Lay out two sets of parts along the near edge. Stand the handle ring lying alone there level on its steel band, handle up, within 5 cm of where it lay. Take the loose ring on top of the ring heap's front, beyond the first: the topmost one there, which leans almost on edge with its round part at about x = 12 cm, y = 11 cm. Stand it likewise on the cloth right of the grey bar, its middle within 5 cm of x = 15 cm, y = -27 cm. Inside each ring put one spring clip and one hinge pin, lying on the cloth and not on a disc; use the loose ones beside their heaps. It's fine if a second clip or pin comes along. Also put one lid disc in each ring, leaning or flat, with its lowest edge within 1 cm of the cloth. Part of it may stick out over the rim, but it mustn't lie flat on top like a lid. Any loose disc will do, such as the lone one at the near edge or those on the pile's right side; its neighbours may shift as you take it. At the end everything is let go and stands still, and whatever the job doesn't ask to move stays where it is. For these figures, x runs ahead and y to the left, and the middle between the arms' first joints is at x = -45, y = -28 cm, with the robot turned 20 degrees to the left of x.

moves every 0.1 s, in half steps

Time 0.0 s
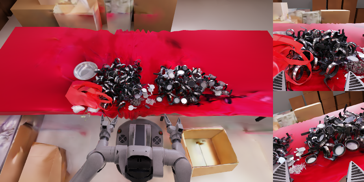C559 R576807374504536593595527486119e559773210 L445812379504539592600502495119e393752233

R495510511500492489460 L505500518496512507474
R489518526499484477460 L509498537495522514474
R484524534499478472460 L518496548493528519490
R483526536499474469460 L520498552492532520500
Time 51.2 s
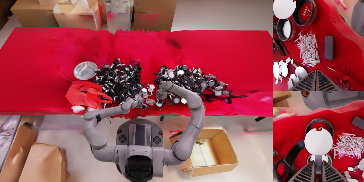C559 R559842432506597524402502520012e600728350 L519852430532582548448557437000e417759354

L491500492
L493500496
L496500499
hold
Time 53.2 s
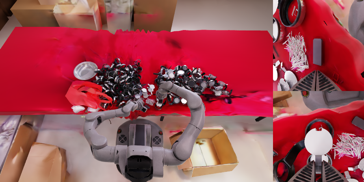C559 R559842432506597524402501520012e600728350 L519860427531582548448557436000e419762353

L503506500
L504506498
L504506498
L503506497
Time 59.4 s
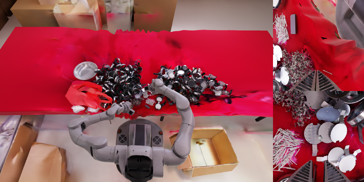C559 R539847454497596528485472595022e583747357 L491855418532582547448557437000e394754337

R486510503
R486510500
R486512500
R486510500
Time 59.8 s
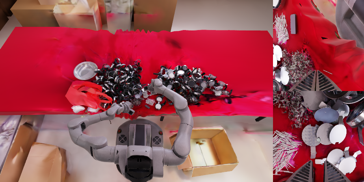C559 R538849455497596528486472595022e580749357 L491855418532582547448557437000e394754337

R487508499
R490506499
R493504499
R493502499
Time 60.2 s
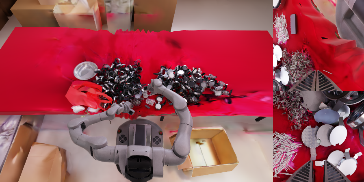C559 R538850455497596528486472595022e579749357 L491855418532582547448557437000e394754337

R493500499
R494500497
R497500497
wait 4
L500510494
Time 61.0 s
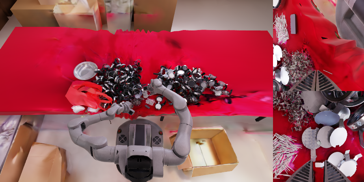C559 R537850455497596528486472595022e579749357 L491855418532582548448557437000e394754336

L503518489
L503524489
L504524493
L501520496
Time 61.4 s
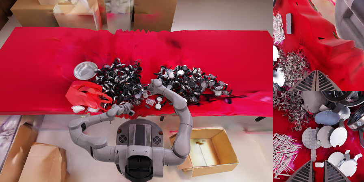C559 R537850455497596528486472595022e579749357 L491859417532582548448557437000e395755336

L503518494
L504514496
L504512496
L504510496
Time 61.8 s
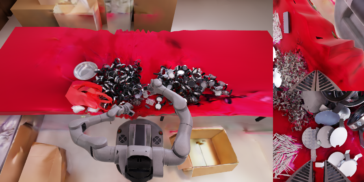C559 R537850455497596528486472595022e579749357 L490860418532582548448557437000e395756336

L504510493
L504510493
L503510491
L494508494
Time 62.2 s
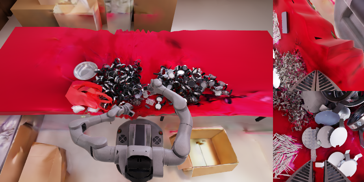C559 R537850455497596528486472595022e579749357 L490861417532582548448558437000e395756336

L487508496
L473506499
L465506500
L460508501
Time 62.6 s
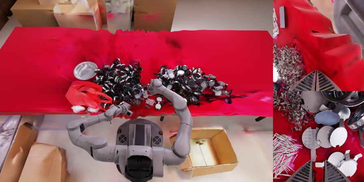C559 R537850455497596528486472595022e579749357 L485861418532581549448558438000e393754334

L462508502
L459506502
L459506502
L460506501
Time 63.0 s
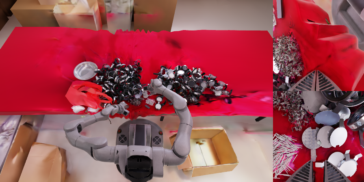C559 R537850455497596528486472595022e579749357 L478861420532581549448558438000e390751331

L463506501
L479502499
L493498499
L503490500e498506496
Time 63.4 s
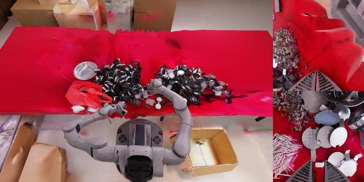C559 R537850455497596528486472595022e579749357 L474860422532581549448558437000e389750330

L506480503e498504496
L520492502
L527492512
L526488519
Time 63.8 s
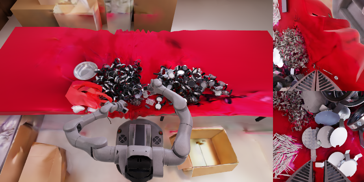C559 R537850455497596528486472595022e579749357 L477858424532582548448557437000e390751331

L516492512
L514494511
L513496510
L514494511
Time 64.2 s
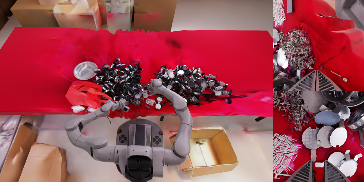C559 R537850455497596528486472595022e579749357 L479856426532582548447557437000e391751333

L512496508
L510496507
L507496507
L509496508
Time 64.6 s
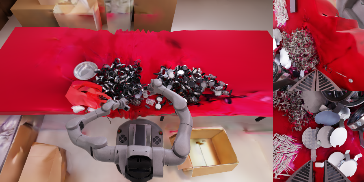C559 R537850455497596528486472595022e579749357 L480855428532582548447557437000e392752335

L510496507
L507498501
hold
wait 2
L503516494
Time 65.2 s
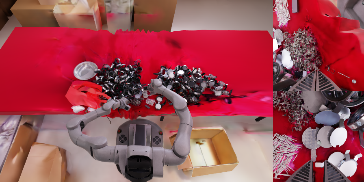C559 R537850455497596528486472595022e579749357 L481855429532582548448557437000e393752336

L507530490
L504530490
L503524494
L500516497
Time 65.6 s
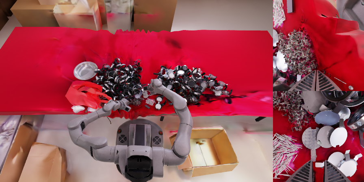C559 R537850455497596528486472595022e579749357 L482859428532582548448557437000e394754336

L500514494
L497510494
L496512493
L496514490
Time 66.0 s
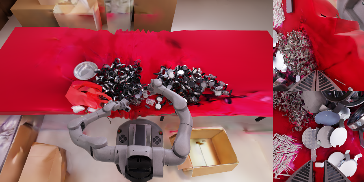C559 R537850455497596528486472595022e579749357 L482860428533581548448558437000e394754335

L494514489
L494514489
L496512490
L500506489
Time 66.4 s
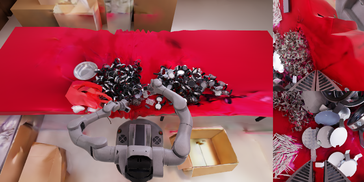C559 R537850455497596528486472595022e579749357 L481861427532582548448558437000e393755335

L501506482
L502506477
L501506476
L491506478
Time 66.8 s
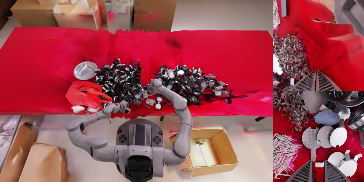C559 R537850455497596528486472595022e579749357 L481861424532581548448558437000e392754333

L480506481
L473506482
L471506481
L485500486
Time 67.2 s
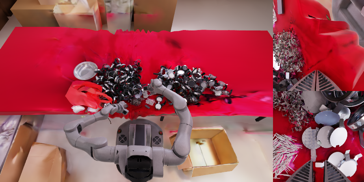C559 R537850455497596528486472595022e579750357 L477861422532581549448558437000e390752330

L497496494
R497520497494500500500 L501480493499500501500
R494540492490500499500 L501464490500500503500
R490546493491500497500 L497452480507500513500
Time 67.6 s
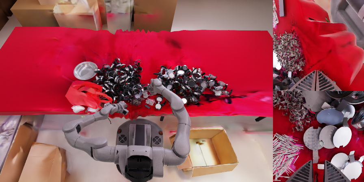C559 R537854455497597524486476596022e575752357 L476857419529582549446556437000e388751329

R491542497 L489450468513500521500e491500483
R494528500 L480460457513500524516e491506480
R497516500 L473478444512500525516
R500508500 L466488446512502525512
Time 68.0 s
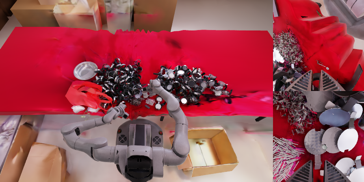C559 R536858454497597523486477596022e569756357 L470849412515580558436552444014e387751326

R500506500 L462492450512502525500
L475498468506500514500
L482500469504500510500
L472496471509500514500
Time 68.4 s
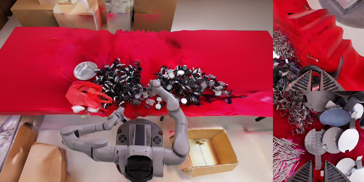C559 R536859454497597523486477596022e569757357 L464847406505577563429547448015e386753324

R500504500 L475502465506500514500
L485504478503500508500
L490502482502502507500
L485500483503502508500
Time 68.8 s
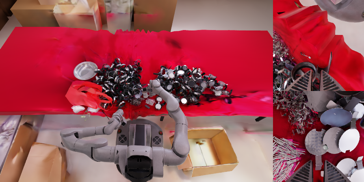C559 R536859454498597523486477596022e569757357 L460847402500575566426544449015e386755323

L488502483504500507500
L491504483503500506500
L494504486502500504500
L494500489502500504500
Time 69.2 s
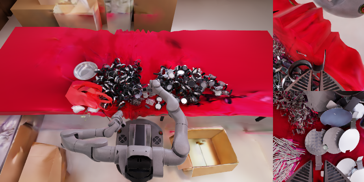C559 R536859454498597523486477596022e569757357 L458846400496574568424542450015e386756322

L494500489502500504500
L494502489502502504500
L496502490
L498502493
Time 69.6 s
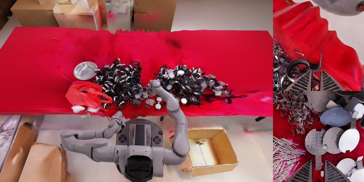C559 R536859454498597523486477596022e569757357 L456846398495573568423541451015e386757321

L501502496
L503502497
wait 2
R500500500499500501493 L500518503
R501500501499500501493 L497536509
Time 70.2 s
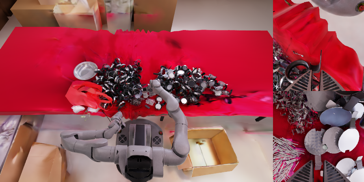C559 R536859455497597523486477596018e569757357 L456848399495573569423541451015e386757321

R500502500 L496548516501502501500
L496550518
R499502499500500500491 L498540517
R500500500500500500491 L500528517
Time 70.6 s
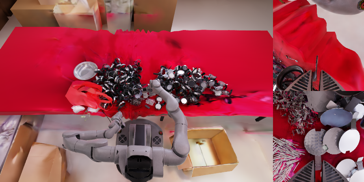C559 R535859454497597522485477596013e568757357 L456857403495572569422541452015e388761322

R501500501500500500494 L502520513
R501500501500500500494 L500514511
R501500501500502500494 L500508506497500500485
L500502503500500500485
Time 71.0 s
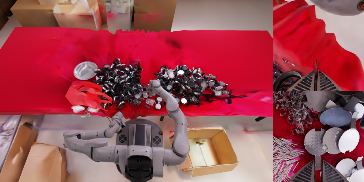C559 R536859455497597523486477596013e568757357 L456859404495573569422540452002e388762323

L502498504
hold
hold
R501488487
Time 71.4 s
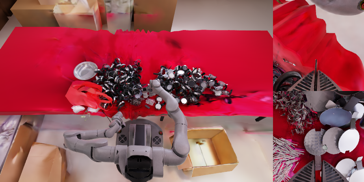C559 R535859454497597522486477596013e569757357 L456859404495572569422540452002e388762323

R504478479
R507478487
R510478493
R508480491
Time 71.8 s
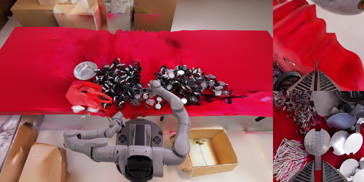C559 R535856450497598522485478596013e576753357 L456859404495572569422540452002e388762323

R508482494
R508484497
R508486497
R508488497
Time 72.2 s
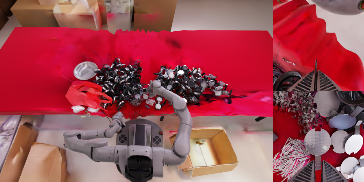C559 R535854448497598522485478596013e579750357 L456859404495572569422540452002e388762323

R507488498
R507488498
R508490500
R507494501
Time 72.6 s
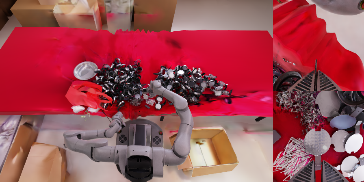C559 R536852447497598522485478596013e581749357 L456859404495572569422540452002e388762323

R506496503
R504496504
R506496506
R506498503
R503498503
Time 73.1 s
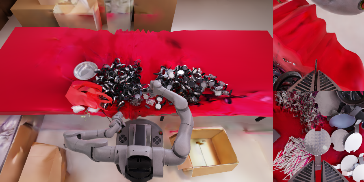C559 R536852447497597522486478596013e582748357 L456859404495572569422540452002e388762323

hold
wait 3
R502476486 L503482497496500496499
R504452473 L507464496491498492499
R491444466503486497490 L514452497487496482499
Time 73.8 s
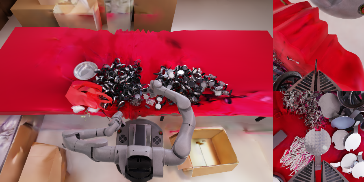C559 R536847443497597522484478596013e585744356 L457856403498576565425542449002e387757322

R478450462506474494490 L520454491480494475499
R464464466508466491490 L518454495479494472499
R457474473508464488490 L518456498479494472499
R448480473508462488490 L514462497478492474499
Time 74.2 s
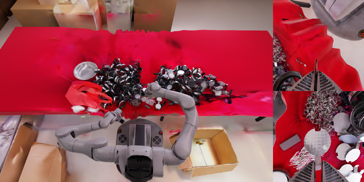C559 R529841436498597526462475589013e590737356 L462849399512585551438546437002e383744319

R444482472508460491490 L514462500479494472499
R444486469508458491490e500486500 L513466501479494472499
R445484470507458490490 L509468503479492472499
R445488465507460490490 L511470503479492472499
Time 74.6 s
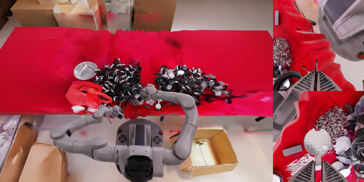C559 R519838430497595530437474574013e589733356 L466843398528588537452547426002e381735315

R445486467508460488490 L510470504479492472499
R444486469508458488490 L511482494475494471499
R444484469507458490490 L509504479472494471499
R465490478504474496490 L504498493485496483499
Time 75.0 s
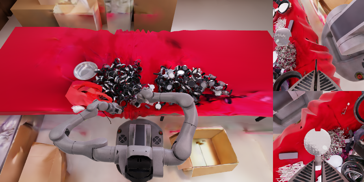C559 R509836424495594534419476554013e586729357 L469839398543586526464543417002e380734313

R471492484504478496490 L503490500488498486499
R468492484506476494490 L510486498485498481499
R466492481504476493490 L507486504487496482499
R477494486504484496490 L506490500491498489499
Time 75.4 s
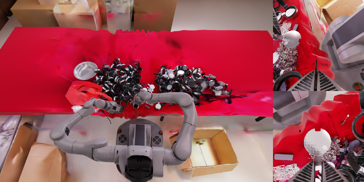C559 R504834421494593536412478542013e585727358 L469837398552583520472539412002e381735314

R490498493503492497490e500506500 L507488501487498482499e502524504
Re503510500 L510484501479494472499e504534510
L508502491472492471499
L507494498474494470499
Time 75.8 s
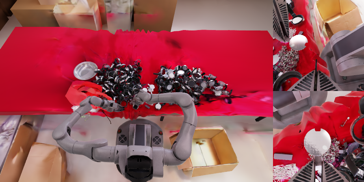C559 R503834420494593536411479540013e585727358 L470834399565575511482529406002e381740316

L509490505487498482499
L506492506490498485499
L507486504485496478499
L506486506485496481499
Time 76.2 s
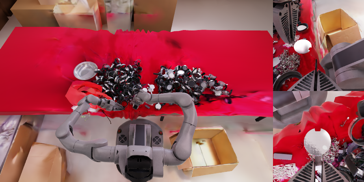C559 R503834421494593537411479539013e585728358 L471833400574567506489521403002e383745320

L507488504485496481499
L507484507484496476499
L507486507487496479499
L507490504494498489499
